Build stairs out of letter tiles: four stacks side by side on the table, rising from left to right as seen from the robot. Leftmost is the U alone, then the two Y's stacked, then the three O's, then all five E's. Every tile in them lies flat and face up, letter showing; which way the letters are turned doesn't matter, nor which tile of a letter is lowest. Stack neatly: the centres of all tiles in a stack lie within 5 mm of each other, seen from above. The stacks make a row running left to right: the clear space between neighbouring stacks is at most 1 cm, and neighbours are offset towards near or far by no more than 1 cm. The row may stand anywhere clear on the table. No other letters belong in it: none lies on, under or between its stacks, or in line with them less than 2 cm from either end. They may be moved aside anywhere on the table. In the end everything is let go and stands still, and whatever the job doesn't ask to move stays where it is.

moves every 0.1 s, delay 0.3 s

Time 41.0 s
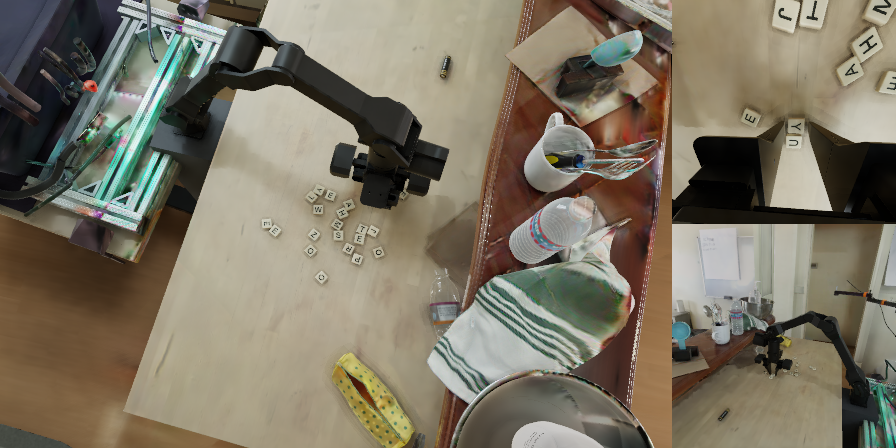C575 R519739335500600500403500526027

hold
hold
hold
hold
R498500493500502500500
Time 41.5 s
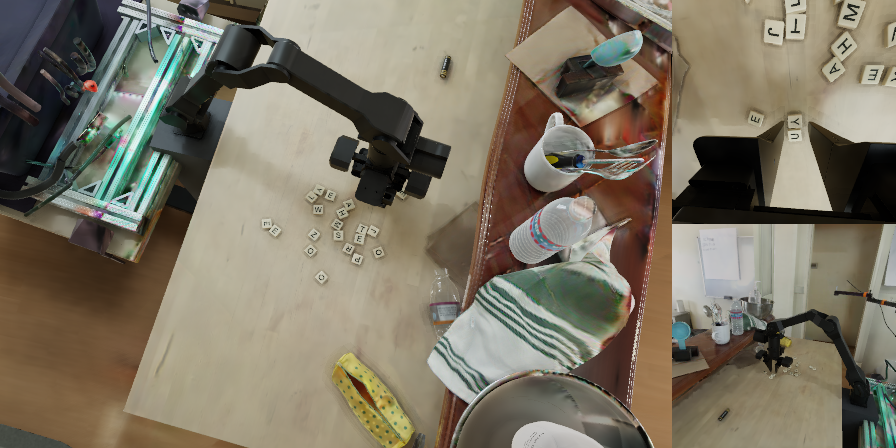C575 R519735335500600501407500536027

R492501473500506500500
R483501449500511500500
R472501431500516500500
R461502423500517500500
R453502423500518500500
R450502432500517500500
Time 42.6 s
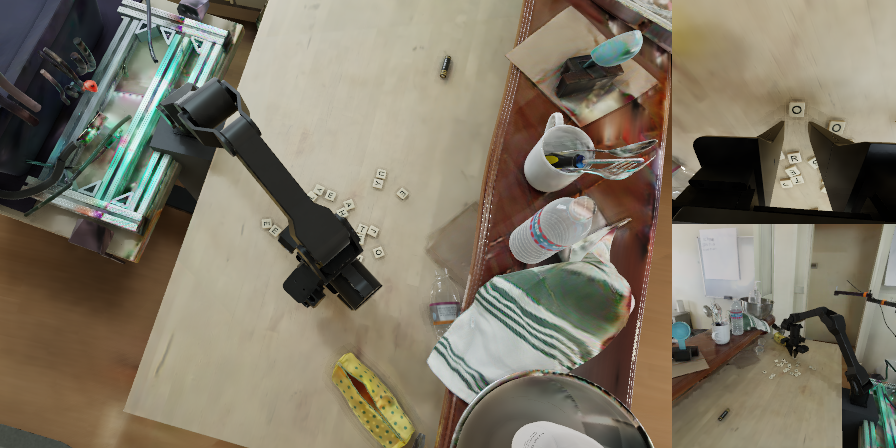C575 R491736287500600500429500570027

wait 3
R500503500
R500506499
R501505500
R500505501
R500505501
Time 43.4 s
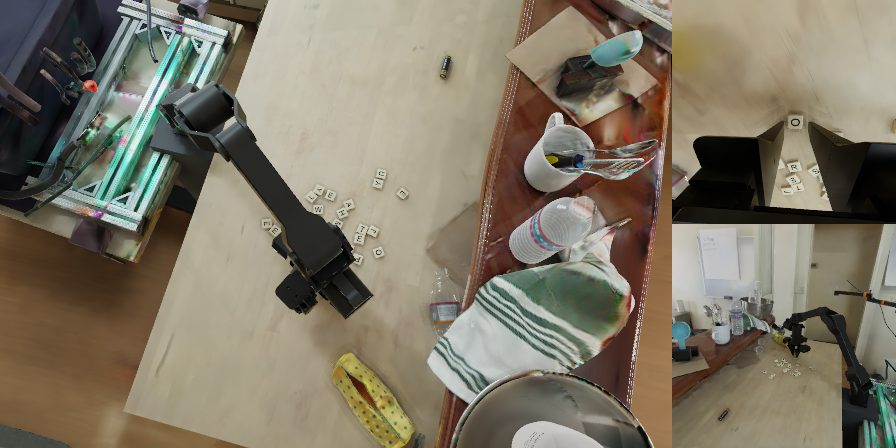C575 R491737287500600500428500570027

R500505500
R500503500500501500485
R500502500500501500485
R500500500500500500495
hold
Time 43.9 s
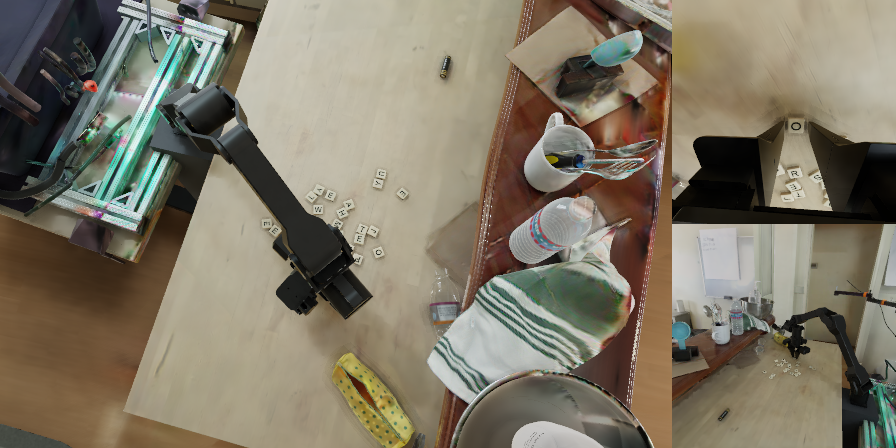C575 R490739287500600500428500570017

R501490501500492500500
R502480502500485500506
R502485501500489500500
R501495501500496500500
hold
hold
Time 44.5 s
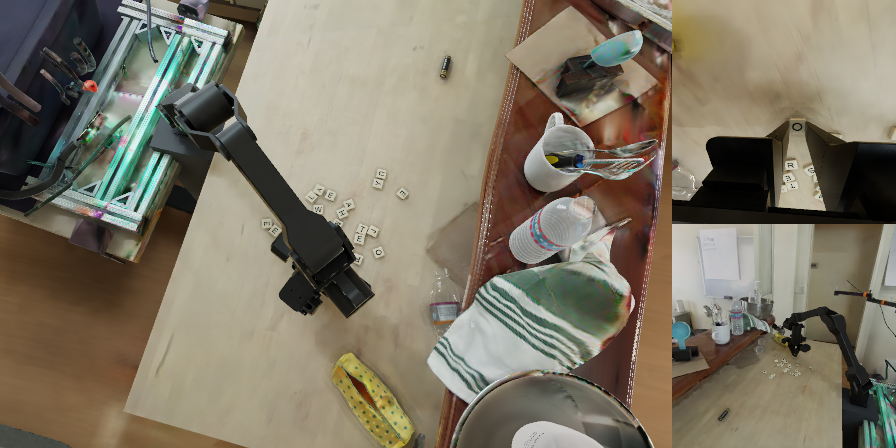C575 R491734288500600501419499559016

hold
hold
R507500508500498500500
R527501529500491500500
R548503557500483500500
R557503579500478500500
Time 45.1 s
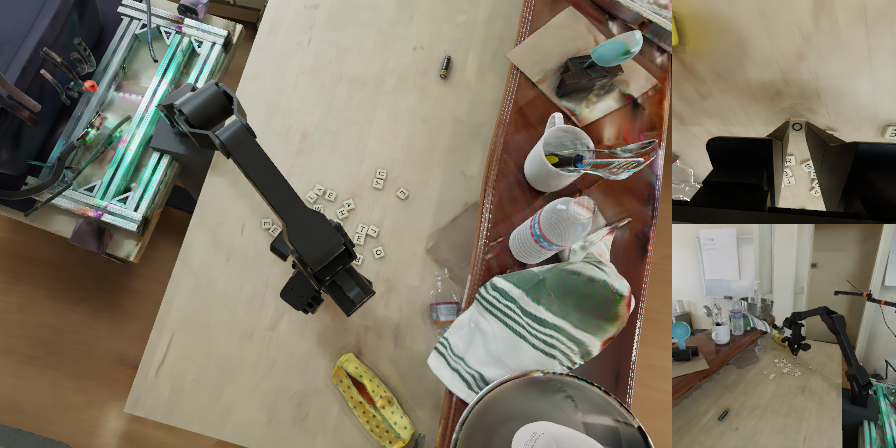C575 R492735289500600501420499559016

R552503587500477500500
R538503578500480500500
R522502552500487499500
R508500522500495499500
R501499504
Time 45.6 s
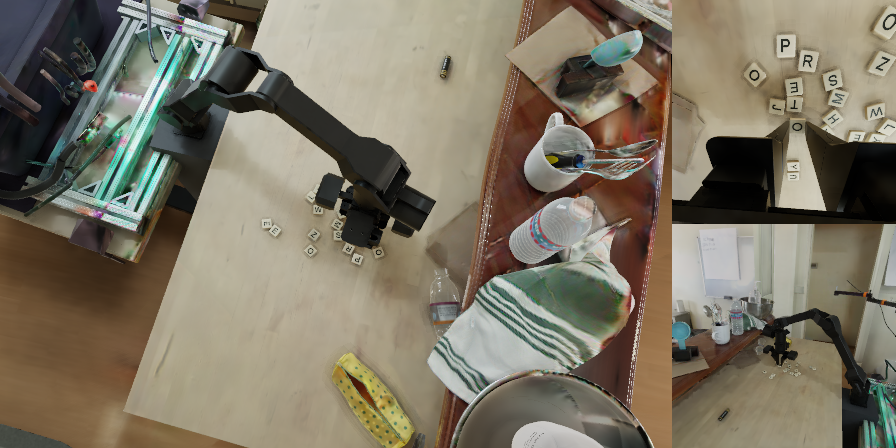C575 R517737327500600501404499526016

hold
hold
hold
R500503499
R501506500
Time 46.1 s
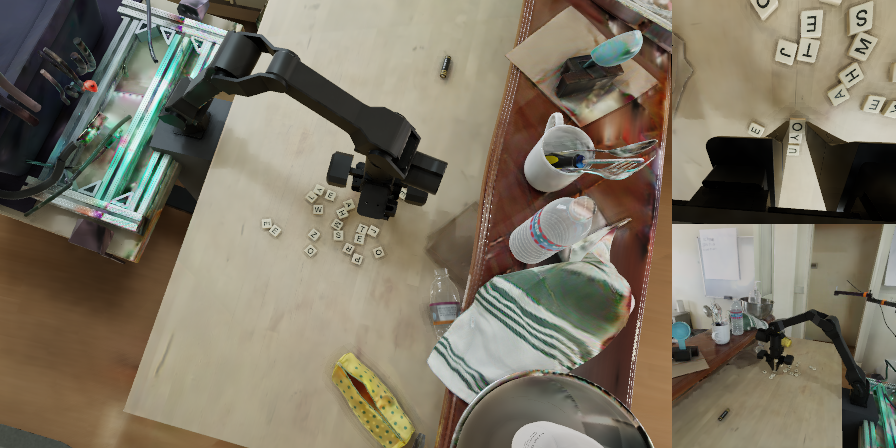C575 R518736330500600501403500524016

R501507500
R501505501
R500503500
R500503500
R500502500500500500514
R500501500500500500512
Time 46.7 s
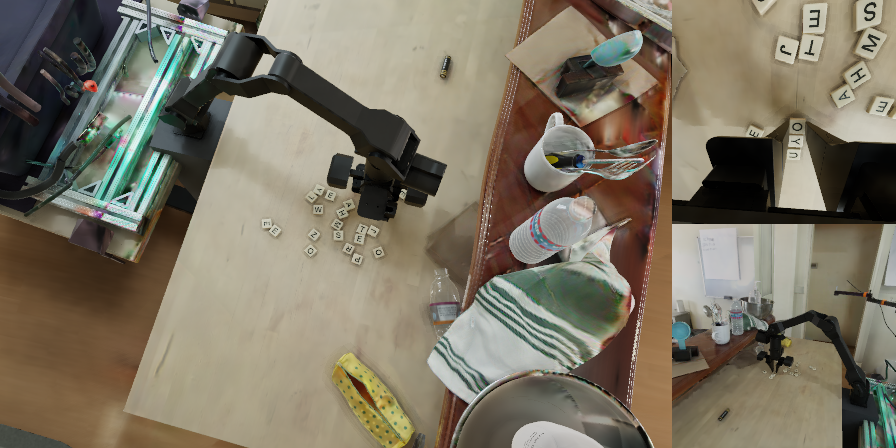C575 R518739330500600501403500524016

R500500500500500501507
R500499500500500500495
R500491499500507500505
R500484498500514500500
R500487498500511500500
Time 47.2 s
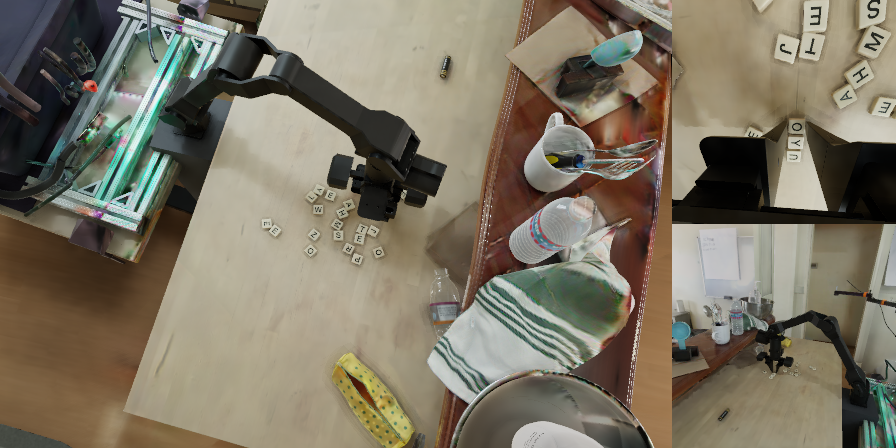C575 R518739330500600501403500524027

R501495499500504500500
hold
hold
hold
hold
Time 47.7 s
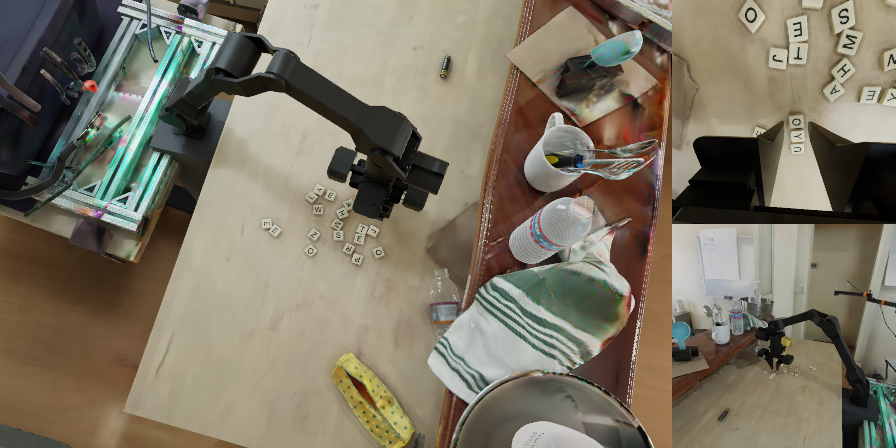C575 R518735329500600501407500537027

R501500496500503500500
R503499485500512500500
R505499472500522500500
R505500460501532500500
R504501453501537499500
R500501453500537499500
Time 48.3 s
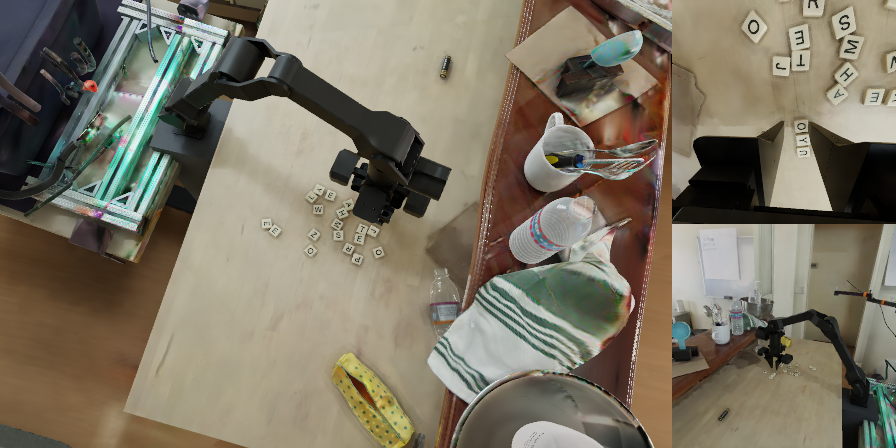C575 R519735324500600500413500550027

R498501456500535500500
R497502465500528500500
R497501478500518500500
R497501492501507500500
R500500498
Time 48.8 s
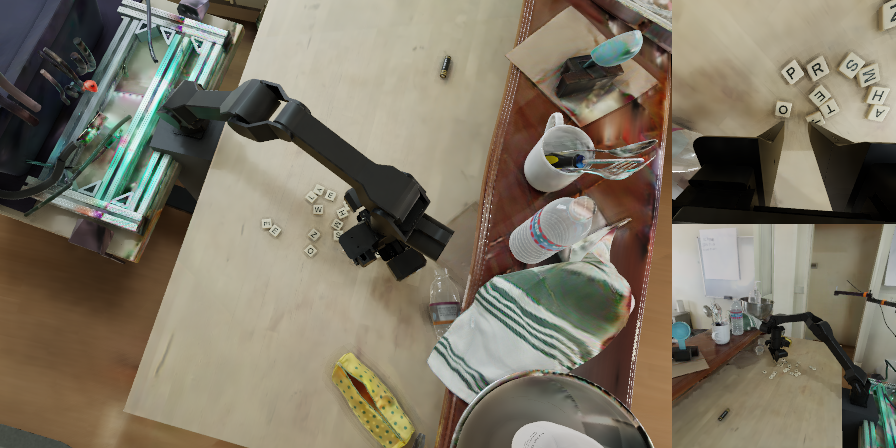C575 R519736302501600500457500590027

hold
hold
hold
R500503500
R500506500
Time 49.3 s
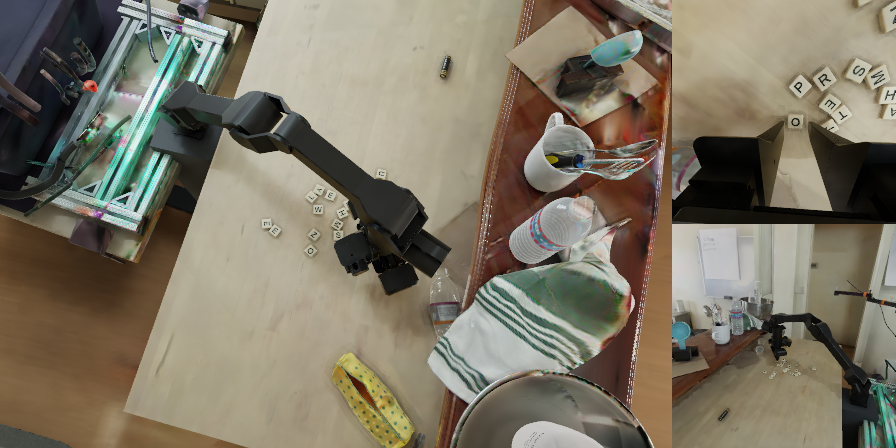C575 R518736299501600500462500593027

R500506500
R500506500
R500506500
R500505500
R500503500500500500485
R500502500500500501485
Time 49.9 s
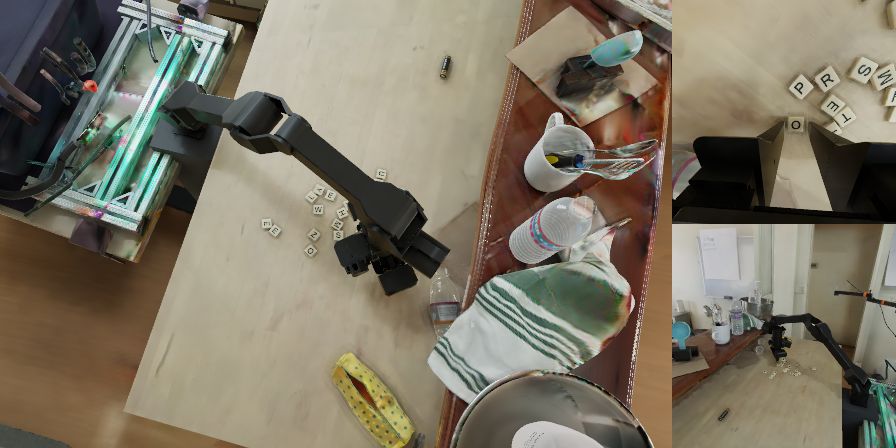C575 R518739299501600501462500593027

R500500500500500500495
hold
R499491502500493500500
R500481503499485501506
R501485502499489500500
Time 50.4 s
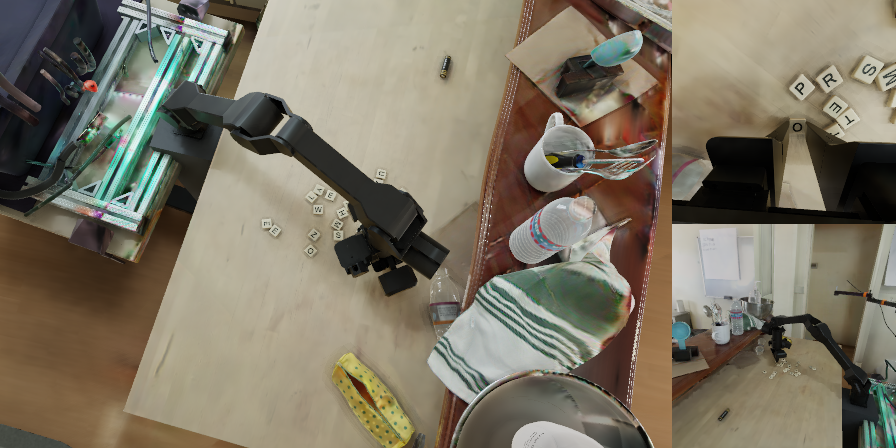C575 R518740299501600501462500593016

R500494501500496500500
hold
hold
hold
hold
